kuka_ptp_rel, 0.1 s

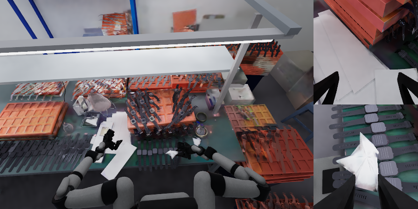R joints -12 79 -34 -126 28 6 -42, 366 -126 101, 11 75 -65, 99 -15 -1, 30. L joints -23 77 -40 -101 56 1 -24, 494 308 127, 66 -51 -55, -61 -79 1, 81. Camera -47 31 1179, 63 -3 -78, -6 -100 -1

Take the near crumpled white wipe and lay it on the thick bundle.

R: PTP_REL {A1 -0.05, A2 -0.40, A3 -0.20, A4 -0.42, A5 -0.19, A6 0.58, A7 0.24}
R: GRIP(26.9)
L: PTP_REL {A1 -0.06, A2 0.41, A3 -0.38, A4 -0.84, A5 -0.66, A6 -0.10, A7 -0.18}
L: GRIP(86.3)
